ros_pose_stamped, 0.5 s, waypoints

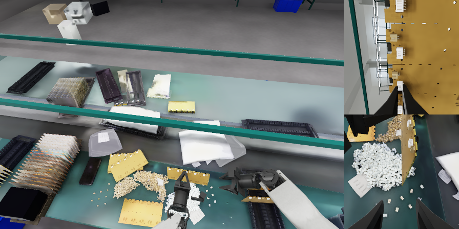R 431 -164 169, 16 76 -63, 98 -20 0, 39. L 468 4 182, 97 -21 -10, -11 -1 -99, 6. Base. Camera 158 60 965, 66 0 -76, 0 -100 0
right_pose: {position: {x: 0.4305, y: -0.1640, z: 0.1689}, orientation: {x: -0.700, y: -0.571, z: -0.334, w: 0.270}}
right_gripper: {position: 0.0394}
left_pose: {position: {x: 0.4682, y: 0.0039, z: 0.1817}, orientation: {x: -0.477, y: 0.569, z: -0.528, w: 0.412}}
left_gripper: {position: 0.0058}
base: {forward: 0.0000, left: 0.0000, turn_left: 0.000}

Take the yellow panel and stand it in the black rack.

right_pose: {position: {x: 0.4406, y: -0.1240, z: 0.1430}, orientation: {x: -0.703, y: -0.567, z: -0.333, w: 0.271}}
right_gripper: {position: 0.0404}
left_pose: {position: {x: 0.4589, y: -0.0171, z: 0.1858}, orientation: {x: -0.442, y: 0.564, z: -0.550, w: 0.429}}
left_gripper: {position: 0.0000}
